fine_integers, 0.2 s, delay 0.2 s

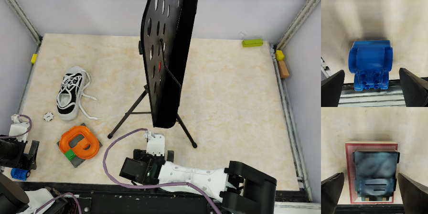R 147 -11 26, 53 0 -85, -1 -100 0, 82. L 146 470 32, 16 -1 -99, -13 -99 -1, 83. Camera -7 -29 884, 42 0 -91, 3 -100 1
14680,-1077,2585,30204,-136,8631,8192,14601,46979,3230,31210,-1969,2461,8258

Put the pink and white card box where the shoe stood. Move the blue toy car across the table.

14849,-1089,1963,30149,68,8493,8253,14757,46917,2715,31089,-2024,2391,8280
